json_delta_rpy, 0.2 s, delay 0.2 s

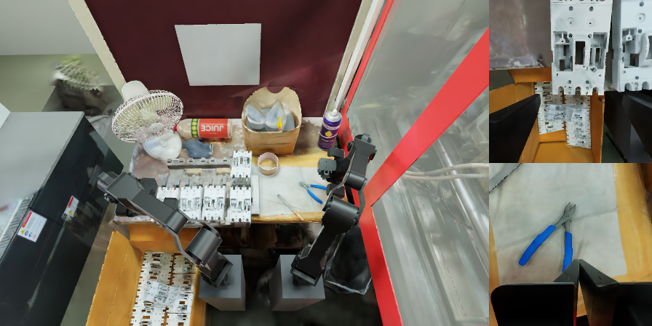R 336 -252 83, 17 31 -94, 98 -14 13, 0. L 169 350 158, 17 -3 -99, -5 -100 3, 80. Camera -155 33 978, 53 2 -85, 1 -100 -2

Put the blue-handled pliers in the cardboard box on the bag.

{"right": {"position": {"x": -0.8, "y": 1.0, "z": -0.2}, "rotation": {"roll": 0.4, "pitch": 0.7, "yaw": -0.4}, "grip": 0.41}, "left": {"grip": 0.94}}
